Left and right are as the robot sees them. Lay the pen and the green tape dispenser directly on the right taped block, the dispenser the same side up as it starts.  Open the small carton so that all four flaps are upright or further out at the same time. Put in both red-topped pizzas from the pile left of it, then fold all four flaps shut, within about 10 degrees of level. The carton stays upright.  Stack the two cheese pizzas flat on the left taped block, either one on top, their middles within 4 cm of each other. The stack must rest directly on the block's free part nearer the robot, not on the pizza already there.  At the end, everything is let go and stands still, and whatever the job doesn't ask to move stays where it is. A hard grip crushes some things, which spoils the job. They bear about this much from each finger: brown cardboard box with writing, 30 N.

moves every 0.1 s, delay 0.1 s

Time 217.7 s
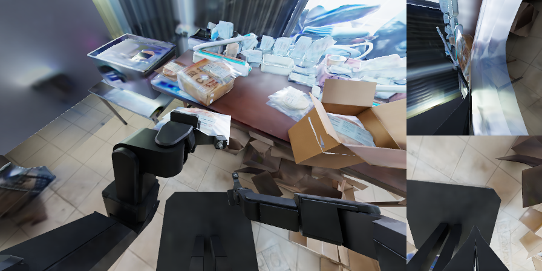C560 R536680263498600509600501510000e596594249 L487574311520550584487587452012e435605251

R502490498 L502486500e497486503
R503488500 L501485500
R503488499 L500486501
R502488499 L500486501
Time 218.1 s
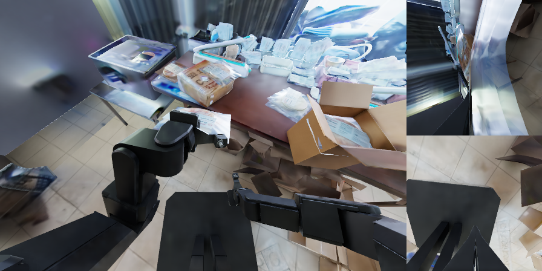C560 R541679258498600508599501510000e601593245 L492573307520550584490587451012e440604247

R502488499 L500487500
R502488499 L500487500
R501489499 L500487500
R502491498 L500489501e501490500
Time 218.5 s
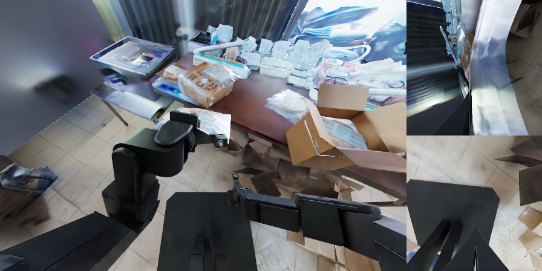C560 R540679260498600508600501510000e601593247 L492573308520550584489587451012e440604249

R502491498 L500489501
R501491498 L499489501e497488501
R502490498 L501486501e497486503
R503488499 L501485501
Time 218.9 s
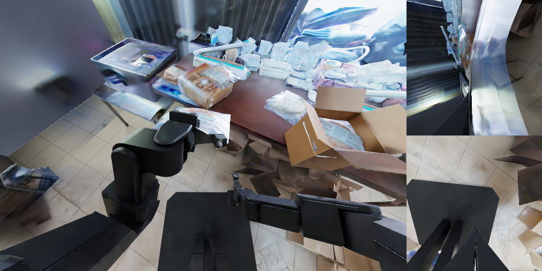C560 R538681258498600508600501510000e599594244 L490575306520550584489587451012e438606246

R503488498 L499487500
R502488499 L499486500
R502488500 L499487500
R502488501 L499487501
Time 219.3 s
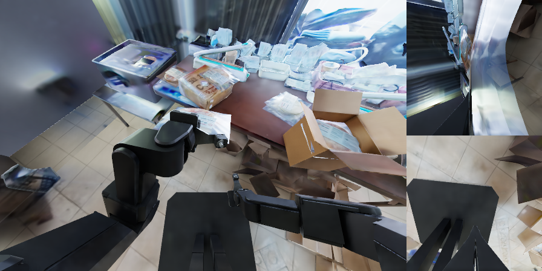C560 R544681260498600508599501510000e605595248 L496575309520550584490587451012e444606249

R502489500 L499487501
R502490500 L499490501
R502490499 L499490501
R501490500 L500489501e498488501
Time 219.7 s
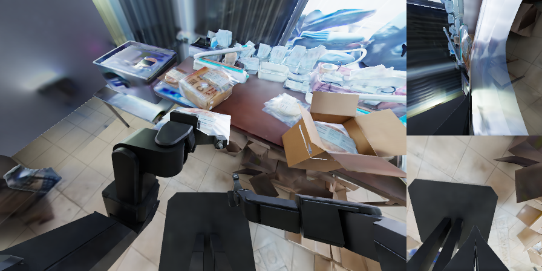C560 R538679259499600508600501509000e599592245 L489573308520550584487587452012e438604249

R501490500 L501486501e497486503
R502488500 L501485500
R501487499 L499486500
R501487500 L500487500
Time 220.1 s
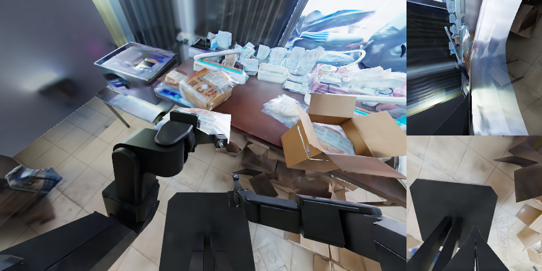C561 R539677255498600508600501509000e600590241 L491571304520550584489587451012e438602245

R501487500 L500486501
R502488500 L500486500
R502488501 L500487500e502490500
R502490500 L500489500e501490500
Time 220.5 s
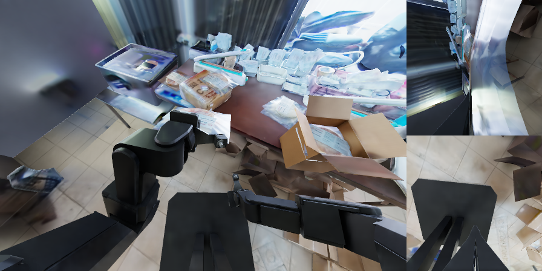C561 R544680258498600508599501510000e604594246 L495574308519550584489587451012e443605248

R502490500 L500489501
R502490500 L500489501
R501490500 L500487502e497488503
R502489500 L502486500e496486503
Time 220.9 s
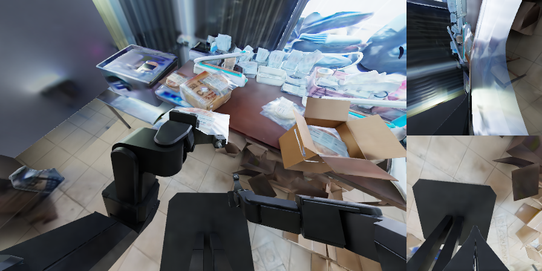C560 R541683259499600508600501509000e602597245 L492577309520550584489587451012e441608249

R502491500 L501489500
R502493500 L499492500
R502496500 L499495500
L499497501
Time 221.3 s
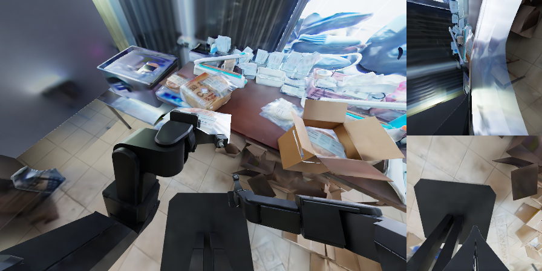C560 R542677256499600508600501509000e603591243 L494571306520550584488587452012e442602247

L499497501e497498502
L500497501e496497503
R502500501 L500498501
R501500502
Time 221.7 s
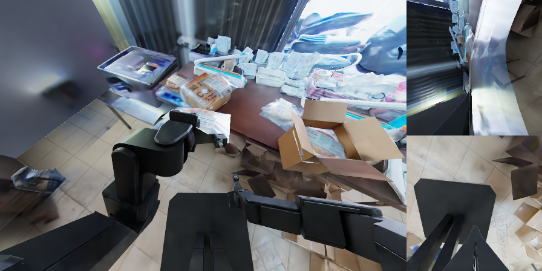C560 R542677256499600508600501509000e603591243 L494571307520550584489587451012e442602247

R501499501
hold
hold
R502486506505498501500 L502498501500503501490
R504473511510495502500 L503497502499506501490
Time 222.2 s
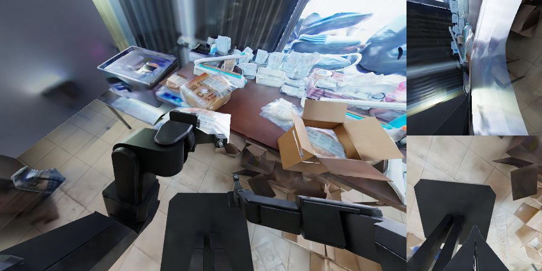C560 R543676258499599512600500509000e605590243 L494571306522550584489586451012e440601248

R503464510511493504500 L502495505500506501490
R499462509511492505500 L500494508500506503490e460477532
R496461511512493506500 L503495506499507502490e458474534
R498461515512493505500 L498497508502507506490e466476528
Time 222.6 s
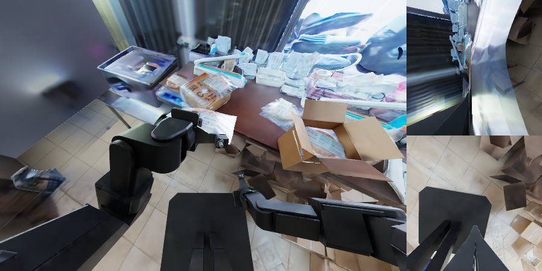C560 R545663261493596528598502518000e612585242 L495570307529552580481586452012e432597254

R500461515512493504500 L503497506500506501490
R500461516512493505500 L504495505500507502490
R499462514512492505500 L500495508500506502490e478478521
R500462514512492504500 L502494508500506502490e477476522
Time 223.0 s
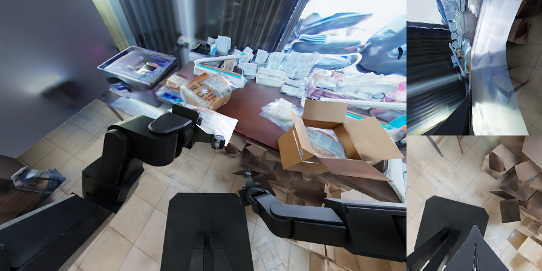C560 R547651266488590542597502525000e618579243 L498569307537553576478585452012e425591261

R499462513511493504500 L498496507501506504490
R499461514512493505500 L502495506500507501490
R499461514512493505500 L502496506500506501490
R501462514512493504500 L500494509500505502490e484479517
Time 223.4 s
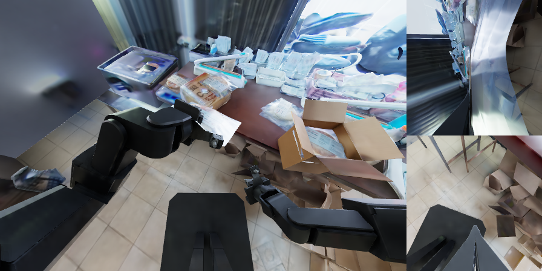C560 R549636272478579557593500536000e625571244 L500569308544555571471584454012e418584267

R499462514507493503500 L500494509500506502490e483477518
R501463514503494501500 L499495508501507503490
R499460517503495501500 L501496507500505501490
R498461515500495501500 L502494507500505501490
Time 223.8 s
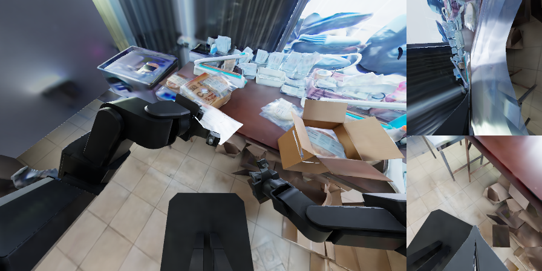C560 R550623278473576560591498543000e630562247 L501568310550556566465583456012e414579272

R497460514500494501500 L501493508500506501490e490481514
R498459516501495501500 L500493508500506501490e489479514
R498460515500495501500 L498495509501505503490
R498460516500495501500 L501495508500505502490
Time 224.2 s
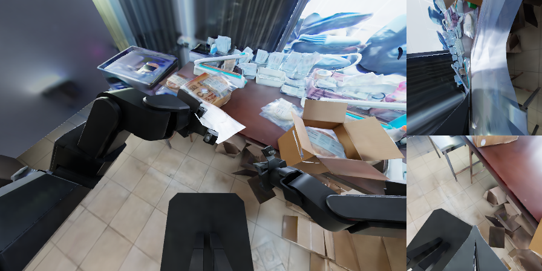C560 R550611282469577555587499550000e634553251 L503567311557558559460582459012e412574275

R499459518501495500500 L502494508500505502490
R499459518501495500500 L502494509500506501490
R498458517501495501500 L502494508500506501490e490479511
R500458518501496501500 L500494510501504501490e488477512
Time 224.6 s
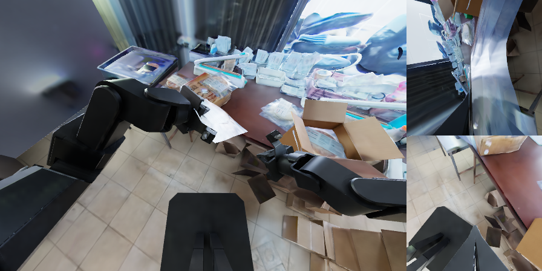C560 R550598288466579551583500556000e637542253 L505566311563559551456581461012e411571278

R500458518501496500500 L497494511502505503490
R500458518502495500500 L500495509501505502490
R499458518502495501500e506478496 L501494509501505501490
R501459518502496500500e506480495 L502492509501505501490e493477511
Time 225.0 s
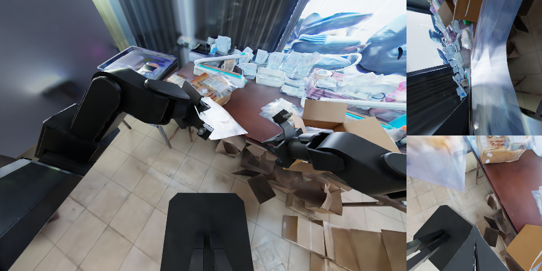C560 R551585293464581546579500561000e640533253 L506566312566561544449579466012e408565281

R500460518502496500500 L502492509501505501490e491474513
R501459519503496500500 L498494511502505503490
R503463518502497500500 L499495510500504502490
R504469517502498499500 L500495508500504501490
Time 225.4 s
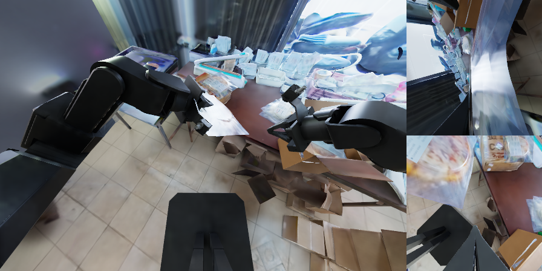C560 R550573297460581543575501567000e641527252 L507565313569562538446579470012e407559284

R504475517502499499500 L500494509501503501490e494480508
R502484511 L499495507e493481506
R502486510 L496496507502500502490
R501486508500499500500 L499496506501501500490
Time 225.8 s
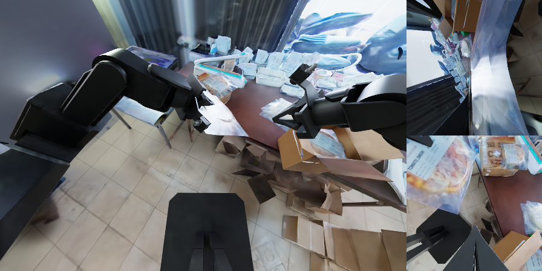C560 R551565300460581542573500568000e642523252 L508565314570563534444578472012e406555287

R501484510 L499495506
R502487510 L498494507501500501490
R501489507500500500500 L499494507e496485504
R500488506 L499495507501500500490e495485504
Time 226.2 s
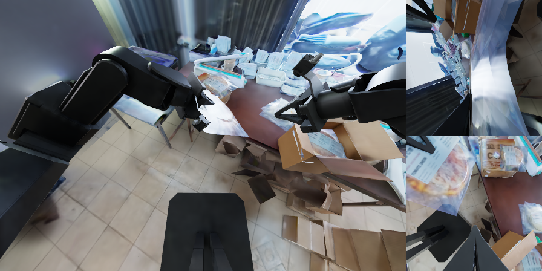C560 R552562302460582542572500569000e642522252 L508564314571563532443578473012e405554287

R500487508501499500500 L497496505501501501490
R499488507 L497497506
R500491507 L498495507
R499494505 L498495507
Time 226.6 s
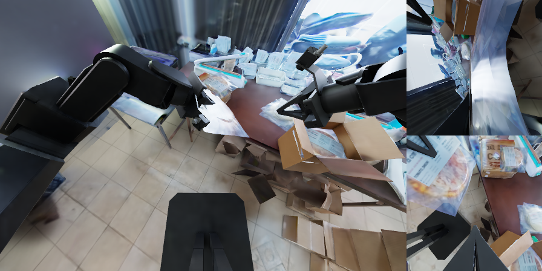C560 R552559303460582541572500570000e642521252 L508564315571563531442577474012e405551288

R498495503 L499496504
R498495503 L499498502
R498495503 L499498501
R498495503 L499498501
